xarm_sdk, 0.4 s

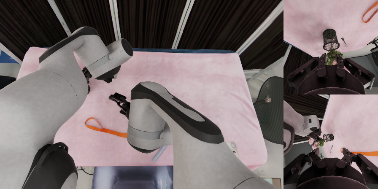R 487 114 212, 40 72 -57, -38 -44 -82, 84. L 639 316 158, -5 74 -67, -99 5 12, 35. Camera 290 2 829, 38 1 -93, 7 -100 1
right.set_servo_cartesian([487.4, 114.0, 211.6, -124.8, 5.6, -32.9])
right.set_gripper_position(844)
left.set_servo_cartesian([639.3, 316.1, 157.6, 169.6, 47.3, -100.4])
left.set_gripper_position(354)

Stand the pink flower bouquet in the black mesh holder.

right.set_servo_cartesian([487.5, 113.8, 211.6, -124.8, 5.5, -32.8])
right.set_gripper_position(847)
left.set_servo_cartesian([637.8, 274.1, 225.0, 168.6, 47.1, -102.1])
left.set_gripper_position(848)
